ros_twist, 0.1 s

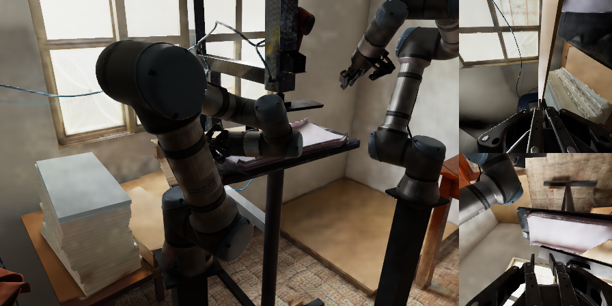R 159 -190 593, 63 -16 -76, -8 96 -27, 32. L 185 358 444, 75 65 -15, -17 -3 -99, 4. Camera -769 673 824, 85 -37 -38, -40 -92 0

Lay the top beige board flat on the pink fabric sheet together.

right_twist: {linear: {x: -0.011, y: 0.004, z: 0.004}, angular: {x: 0.06, y: -0.06, z: -0.05}}
right_gripper: {position: 0.032}
left_twist: {linear: {x: 0.000, y: 0.000, z: 0.000}, angular: {x: 0.00, y: 0.00, z: 0.00}}
left_gripper: {position: 0.000}
